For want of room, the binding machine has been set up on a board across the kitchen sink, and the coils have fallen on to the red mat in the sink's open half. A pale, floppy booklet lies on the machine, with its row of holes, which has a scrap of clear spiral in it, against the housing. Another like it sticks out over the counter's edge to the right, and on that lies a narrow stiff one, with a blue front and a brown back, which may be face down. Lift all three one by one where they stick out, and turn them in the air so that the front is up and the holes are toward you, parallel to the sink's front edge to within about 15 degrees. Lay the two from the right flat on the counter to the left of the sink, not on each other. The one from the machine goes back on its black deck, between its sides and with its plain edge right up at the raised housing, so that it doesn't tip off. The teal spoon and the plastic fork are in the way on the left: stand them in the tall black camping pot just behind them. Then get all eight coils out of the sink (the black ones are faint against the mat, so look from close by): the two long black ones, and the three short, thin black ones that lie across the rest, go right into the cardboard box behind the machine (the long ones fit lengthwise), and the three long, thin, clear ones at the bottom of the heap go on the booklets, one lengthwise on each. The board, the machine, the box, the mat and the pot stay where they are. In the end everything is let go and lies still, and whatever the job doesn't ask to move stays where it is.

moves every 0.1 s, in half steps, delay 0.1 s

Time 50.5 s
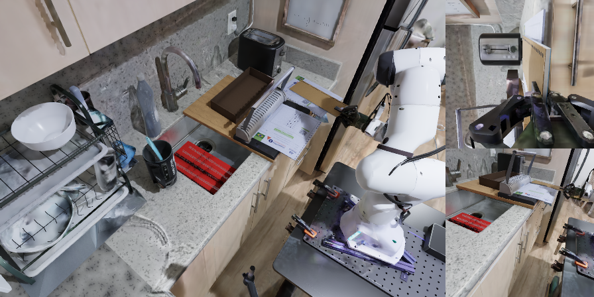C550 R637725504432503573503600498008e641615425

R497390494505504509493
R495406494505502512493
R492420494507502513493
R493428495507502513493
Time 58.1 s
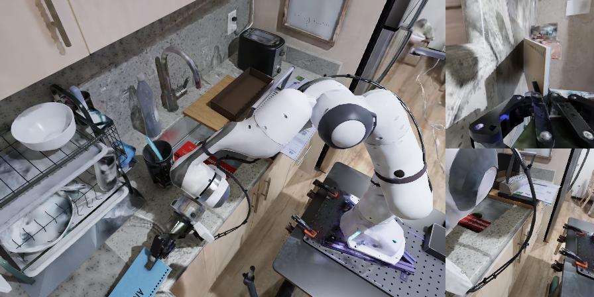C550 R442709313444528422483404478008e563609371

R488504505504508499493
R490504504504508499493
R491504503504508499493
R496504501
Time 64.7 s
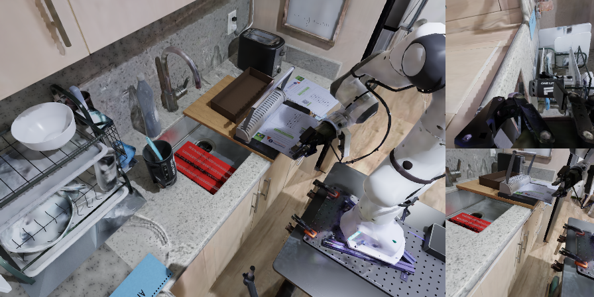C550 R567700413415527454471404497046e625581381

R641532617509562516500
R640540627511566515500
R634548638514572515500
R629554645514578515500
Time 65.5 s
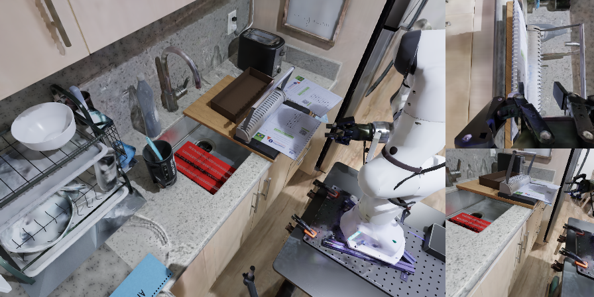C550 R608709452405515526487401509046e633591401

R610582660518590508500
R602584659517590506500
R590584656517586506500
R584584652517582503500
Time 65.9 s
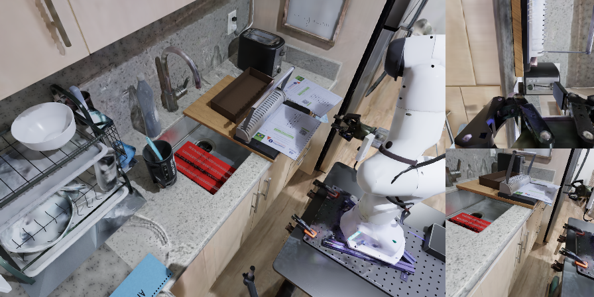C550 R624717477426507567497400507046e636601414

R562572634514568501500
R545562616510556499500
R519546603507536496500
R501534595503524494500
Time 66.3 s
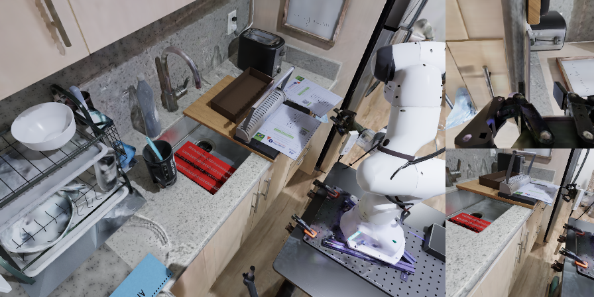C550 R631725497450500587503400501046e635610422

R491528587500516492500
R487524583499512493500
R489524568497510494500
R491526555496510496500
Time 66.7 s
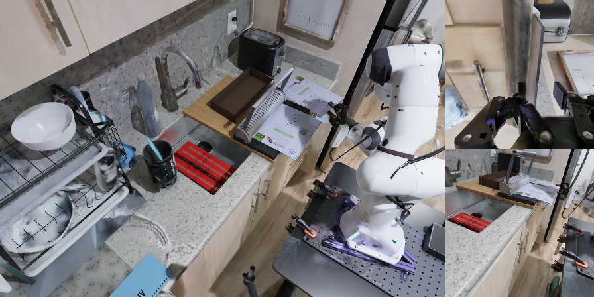C550 R628726509454497589502400498046e633613425

R500530535493510495500
R505530520493510495500
R510528510494510497500
R513528505494510497500
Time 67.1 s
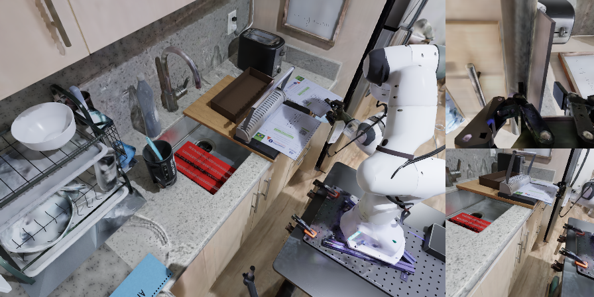C550 R626726514453497588501400498046e632614426

R513526505493512498500
R513526505494512497500
R508520503496508498500
R506514500497506497500
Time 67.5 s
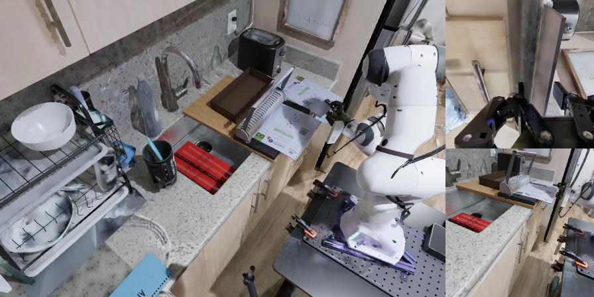C550 R627728515456499590501400500046e631614426

R506506500
R506502500
hold
hold
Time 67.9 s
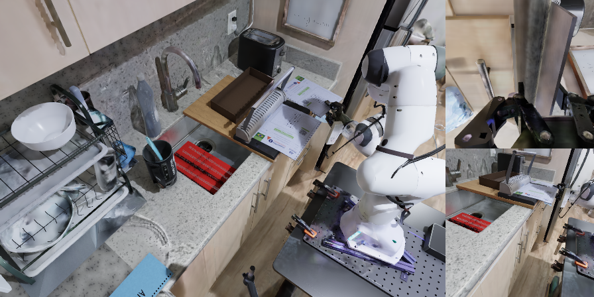C550 R627729515458501591501400501046e631615426

hold
hold
R497496500
R497496500
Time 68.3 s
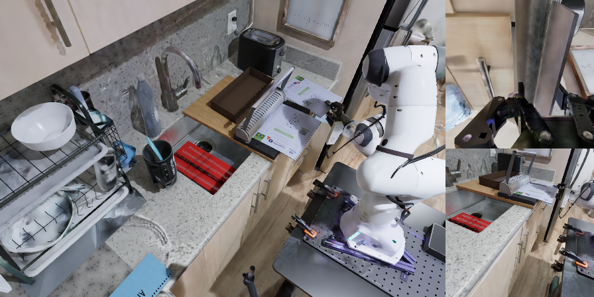C550 R628729515458501591500400501046e632615426

hold
hold
hold
R500498500500498500460
R500498500500498500460
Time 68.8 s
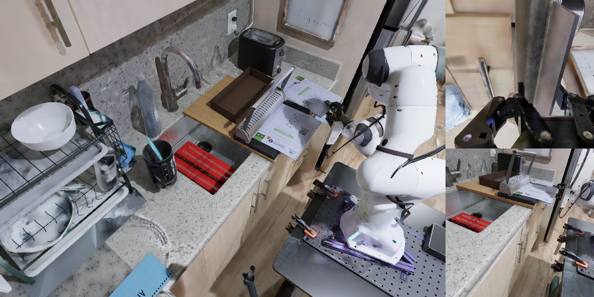C550 R628729515458500591500400500044e632615426

R499498499500498500460
R500498497499498501468
R500498497499498501478
R500500497499498501488
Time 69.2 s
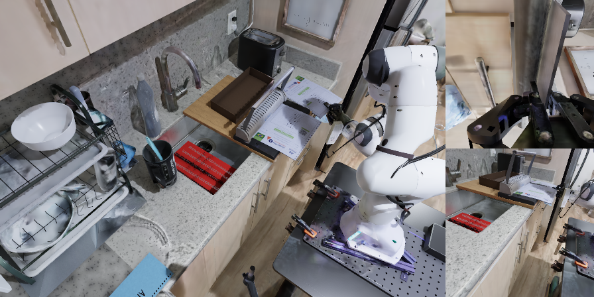C550 R628728516458500591500400499008e632615426

R499510493
R497512491
R497512491
R497512491
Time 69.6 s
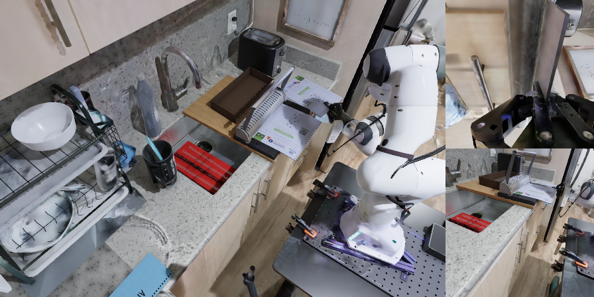C550 R628728516458500591499400499003e632614426

R497512491
R497512491
R497512491
R497512491
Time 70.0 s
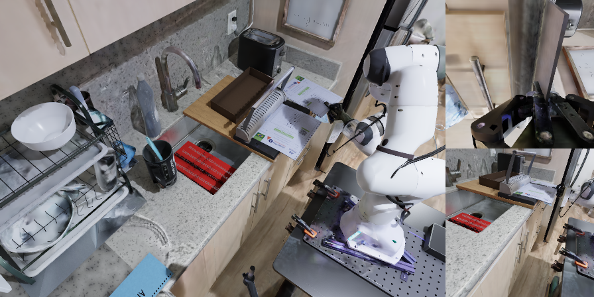C550 R628728516458500591500400499003e632614426

R496512493
R496512493
R497512494
R497512494
R497512494
R497486494
R497460494
R497418494
R499376496
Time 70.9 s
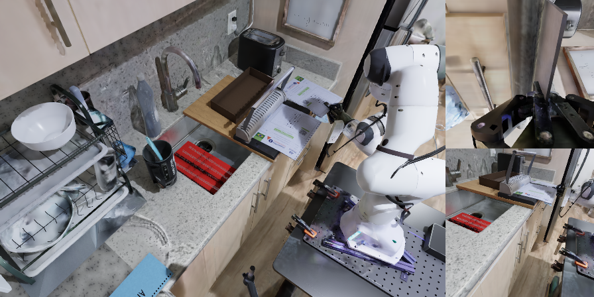C550 R628727515457501590500400501003e632612424

R499342501
R498320504
R497338503507504502498
R497362500507504502498
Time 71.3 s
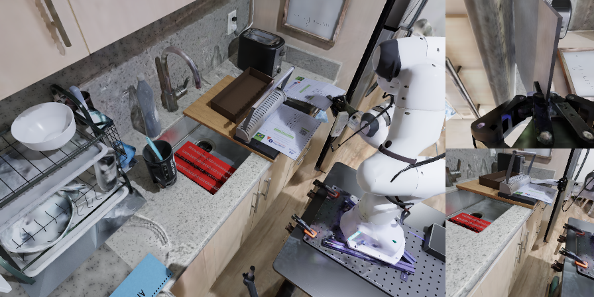C550 R628714515456503590499400503003e631602416

R497402497506504503498
R499430499506502503498
R499448501506502503498
R498456504506502503498
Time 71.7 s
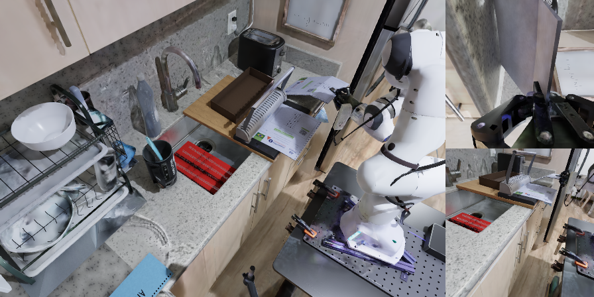C550 R628704514457503590499400503003e631595407

R498458507506502503498
R498456510506502503498
R500458508506502503498
R500468506
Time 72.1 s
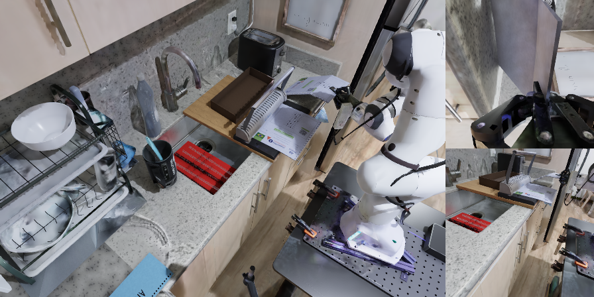C550 R627702515457502590499400502003e631594406

R503482503
R503494500
R503502500
R503506503
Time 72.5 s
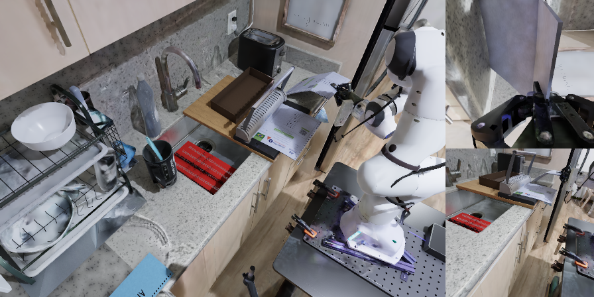C550 R627698515457501590500400501003e630592404

R503506503
R501504504
R501504504
R501504504
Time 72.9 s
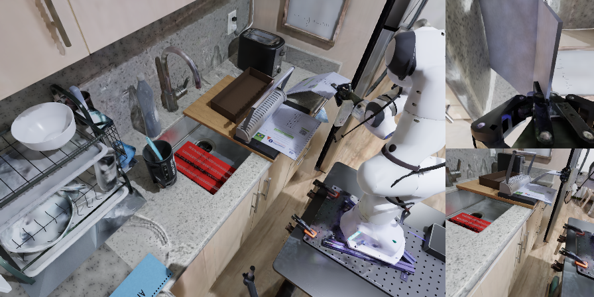C550 R627698515458501591500400501003e630592404

R500504503
R500504503
R500506503
R503482497
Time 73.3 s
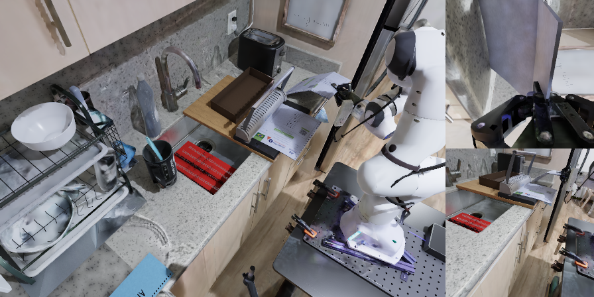C550 R628698515458501591500400501003e630592404

R507460490501498499498
R512412475501496499498
R514368457500492497498
R504334428499482499498
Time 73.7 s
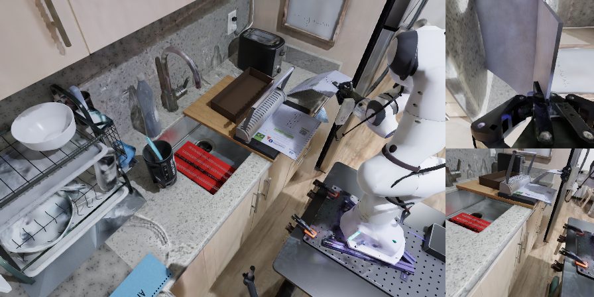C550 R629695515458501591500400501003e631590400

R495316401497474500498
R475326370496462504498
R459344350493454507498
R437382332491442508498
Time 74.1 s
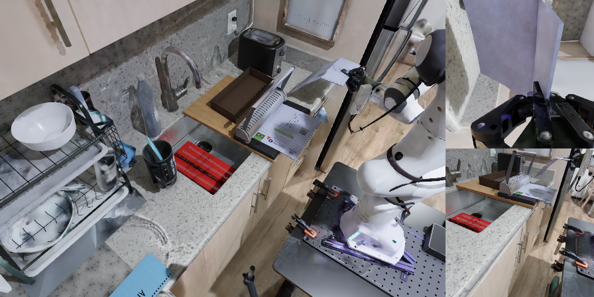C550 R628672505446502584500400503003e633581377

R420412323490434510498
R402442324490428512498
R392462325490424515498
R383484330490422515498
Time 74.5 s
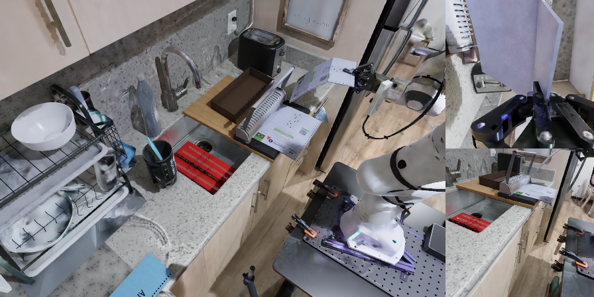C550 R617659482422503562502400508003e635579357

R380498336491422514498
R376508343492424512498
R374516350492424512498
R372524357494426511498
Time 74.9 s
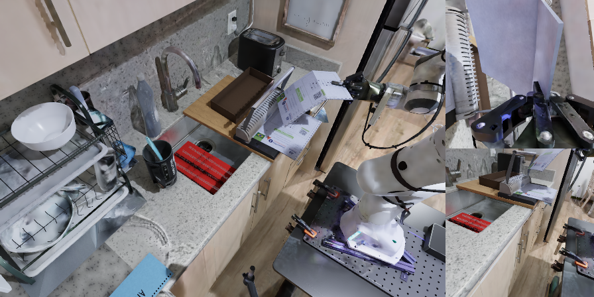C550 R598658459404498529505401512003e636579355

R374530361495428510498
R371534364500432508498
R369536365503434509498
R368534366505438509498
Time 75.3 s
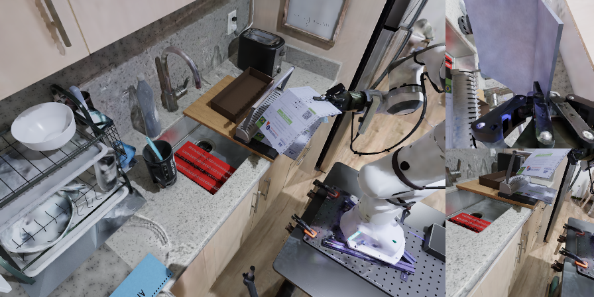C550 R577661441400494496505402517003e635579362

R369534368507440507498
R369532371508446506498
R369528376510452507498
R367524383510458507498
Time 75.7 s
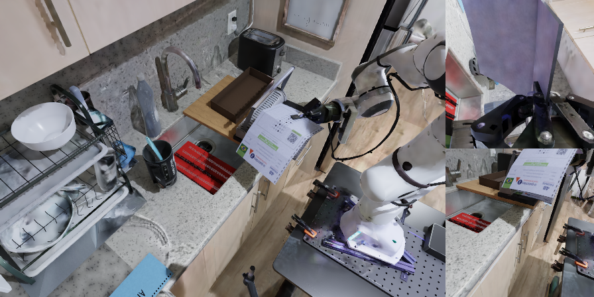C550 R556667422406493468502401516003e630579370

R364526389511464506498
R361528392513470502498
R358528394514474501498
R358524397516478499498
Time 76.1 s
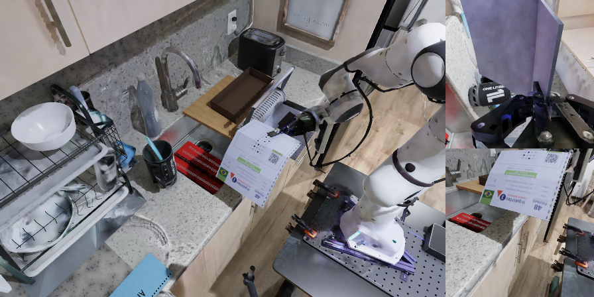C550 R534670405413494451500401512003e623579373

R357522398517482498498
R356520401519486496498
R355520403520490495498
R354518401523494495498
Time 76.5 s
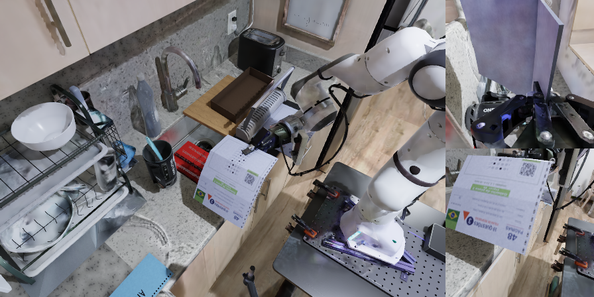C550 R512674388417500444497400505003e617579371

R352516403524498494498
R351514401524502491498
R351514401526506490498
R354514404526510490498
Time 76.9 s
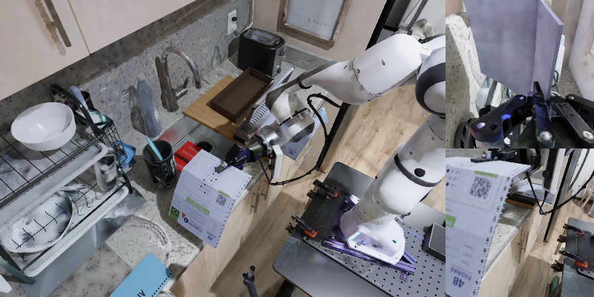C550 R490676373418511445491401494003e612579367

R358518408527512488498
R396538447527510488498
R430556483526508487498
R473584533524506488498
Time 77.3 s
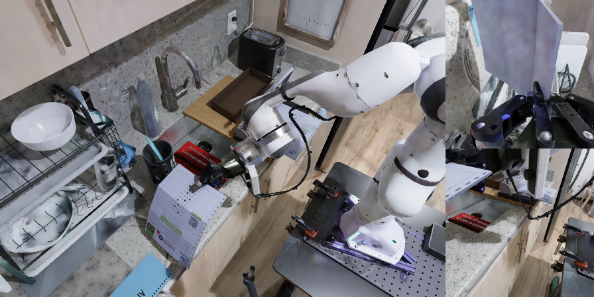C550 R473679358416525452482403483003e607580364

R503602565524504488498
R517608574524502488498
R523608572524498488498
R523604563523494487498
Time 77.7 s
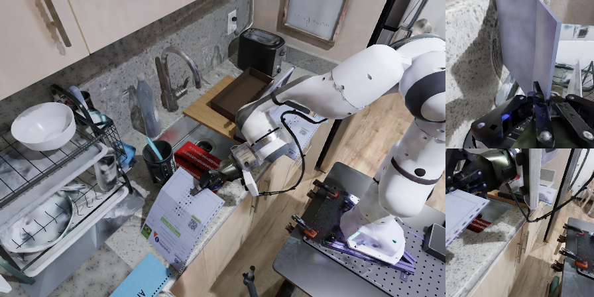C550 R474693365417536458473407474003e601582367

R521602557523492487498
R510594548522488488498
R501586543520488489498
R493580539520486492498
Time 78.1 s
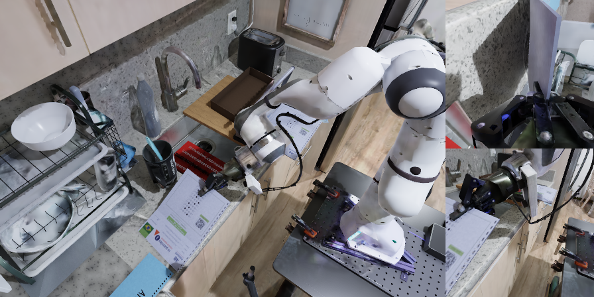C550 R478707372420546461466412467003e595585372

R490578536519486494498
R489566532516486494524
R489554526513488496524
R489542524511490498522
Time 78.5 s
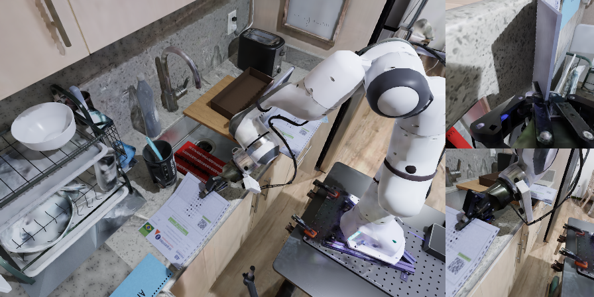C550 R478717376424551461463416461010e589588376

R491534519511490498512
R492524515510490499500
R494516511508490500500
R495510510507492502500
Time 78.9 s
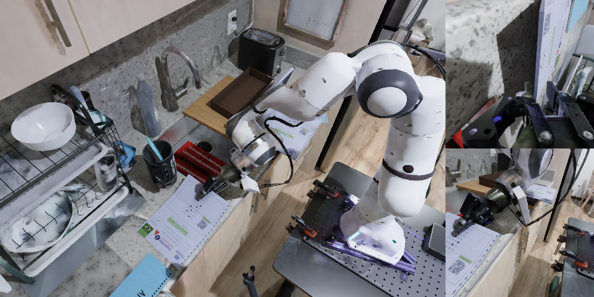C550 R477720378425553461462417459027e587590378

R497510508507492502500
R497508508507492502500
R497508508507492502500
R497508508506494500500
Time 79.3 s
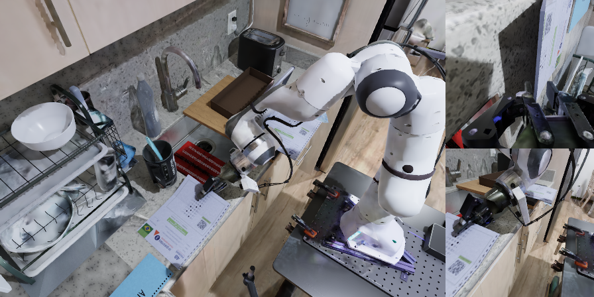C550 R477721378425553461463417457027e586591378

R498506507
R498504504
hold
hold
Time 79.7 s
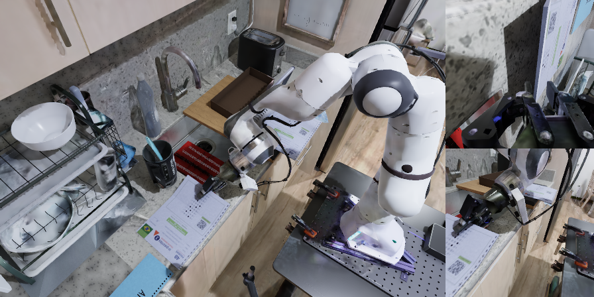C550 R477722379426554460464418455027e585591379

hold
hold
hold
hold
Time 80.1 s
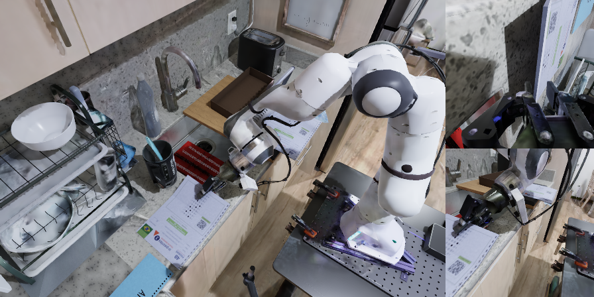C550 R477722379426554460464418455027e585591379

hold
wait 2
R514496515
R527496532
R543494550
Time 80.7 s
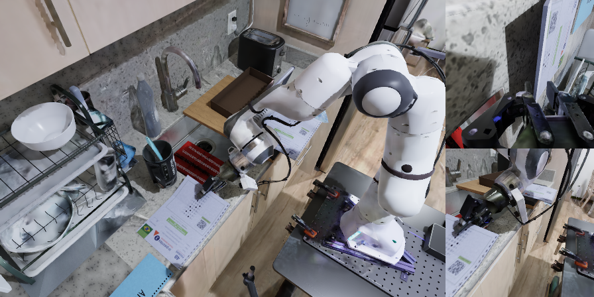C550 R477722380426555460464419454027e585591379

R556492560
R564472563
R568450562494500503500
R566428542491510487500
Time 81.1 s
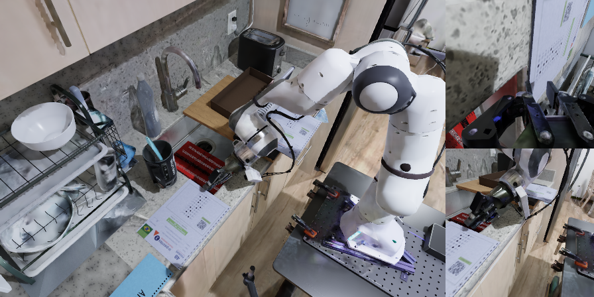C550 R483723391427556462464420452027e588591381

R564412519488520473500
R553410495486532456500
R545416480486540444500
R533430477488544443500
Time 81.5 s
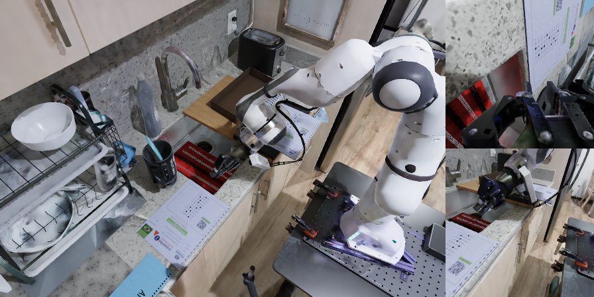C550 R489714398432565466448425459027e597585377

R528444483488546443500
R524464499488548446500
R522478512489546450500
R519490515492538461500
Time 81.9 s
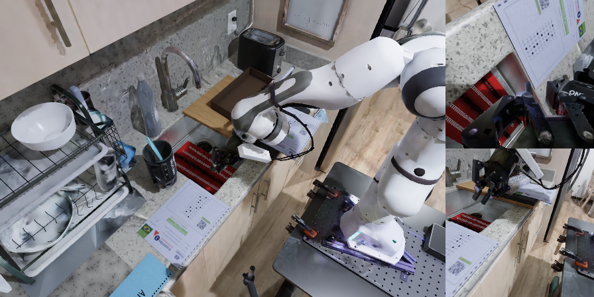C550 R491705397446581476423441474027e604581369

R510498526492540461500
R501502537490546460500
R489512565492556453500
R478526586492562447500
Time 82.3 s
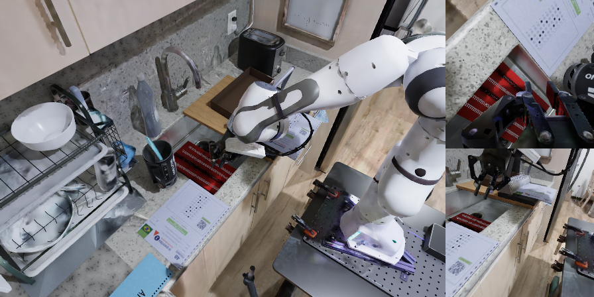C550 R492703402459590485410458490027e604582369

R463552613495572445500
R450574634496578443500
R437598643502580446500
R430614645508578449500
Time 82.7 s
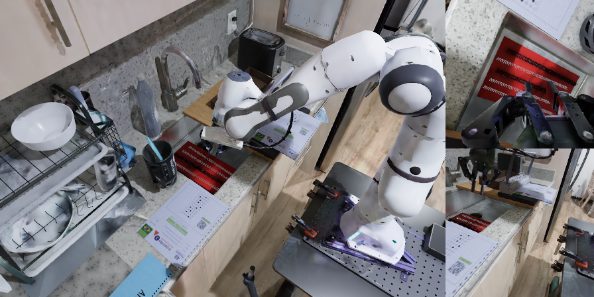C550 R488707419479598496404480522027e594586375

R432614626512568457500
R438608610511560462500
R452584580511546471500
R462560559508536476500
